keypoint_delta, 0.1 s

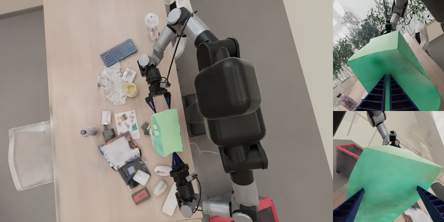R -20 842 93, 33 4 -94, -77 -56 -30, 100. L 48 840 -158, -26 -5 97, 78 57 24, 9. Camera 1094, 0 100 10, 100 0 0

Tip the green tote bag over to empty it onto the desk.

R504494495484512497515487505 L501499502502502500508495502
